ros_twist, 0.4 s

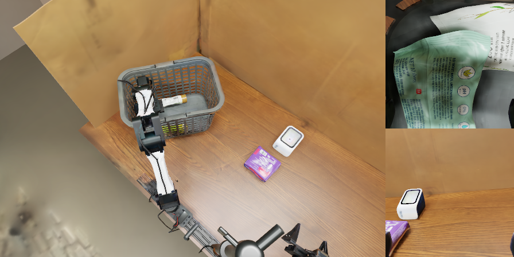R 243 -219 200, 99 15 -2, 15 -98 -16, 101. L 258 639 70, 7 18 -98, 83 -56 -4, 94. Camera -59 40 1150, 32 31 -89, 66 -75 -2

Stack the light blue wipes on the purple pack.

right_twist: {linear: {x: 0.000, y: 0.000, z: 0.000}, angular: {x: 0.00, y: 0.00, z: 0.00}}
right_gripper: {position: 0.101}
left_twist: {linear: {x: 0.000, y: 0.001, z: -0.025}, angular: {x: 0.01, y: -0.01, z: 0.01}}
left_gripper: {position: 0.095}
